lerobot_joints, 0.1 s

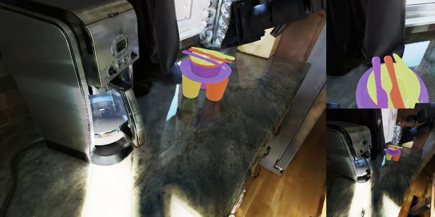R joints 6 100 104 -32 16 8, 499 9 224, 87 -19 -45, -21 -98 0, 24. Camera 271 548 411, 52 -60 -60, -75 -66 2
{"j1.pos": 5.7, "j2.pos": 100.1, "j3.pos": 104.0, "j4.pos": -31.8, "j5.pos": 16.0, "j6.pos": 8.2, "grip.pos": 32}

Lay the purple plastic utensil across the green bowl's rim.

{"j1.pos": 5.7, "j2.pos": 100.5, "j3.pos": 104.7, "j4.pos": -32.2, "j5.pos": 16.0, "j6.pos": 8.2, "grip.pos": 32}
